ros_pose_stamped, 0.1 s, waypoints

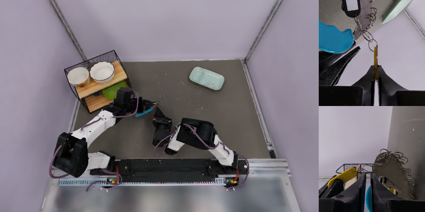R 285 46 115, 98 -20 0, -1 -2 -100, 9. L 299 79 163, 50 -60 -62, 81 5 59, 4. Camera -165 16 960, 49 3 -87, 0 -100 -3
right_pose: {position: {x: 0.2853, y: 0.0463, z: 0.1150}, orientation: {x: -0.454, y: 0.543, z: -0.552, w: 0.441}}
right_gripper: {position: 0.0087}
left_pose: {position: {x: 0.2989, y: 0.0788, z: 0.1633}, orientation: {x: 0.688, y: 0.582, z: -0.006, w: 0.434}}
left_gripper: {position: 0.0039}

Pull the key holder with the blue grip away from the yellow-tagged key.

right_pose: {position: {x: 0.2705, y: 0.0422, z: 0.1115}, orientation: {x: -0.473, y: 0.523, z: -0.532, w: 0.468}}
right_gripper: {position: 0.0088}
left_pose: {position: {x: 0.2963, y: 0.0776, z: 0.1713}, orientation: {x: 0.686, y: 0.588, z: -0.013, w: 0.429}}
left_gripper: {position: 0.0001}
